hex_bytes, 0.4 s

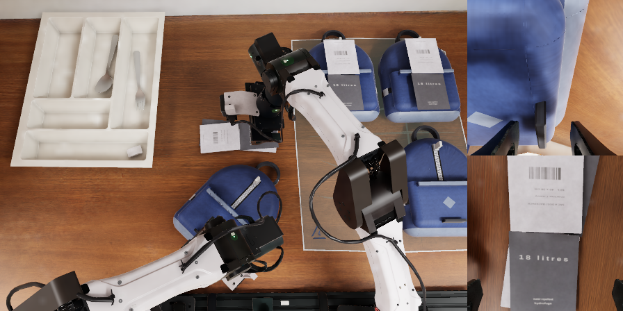R 33 823 361, -30 95 -2, -9 -1 100, 92. L -78 808 96, -31 91 29, -70 0 -72, 36. Camera 896, -2 95 32, 100 2 0

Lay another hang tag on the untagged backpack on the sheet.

84B82E8677FB8057F40478008008008008008009CE
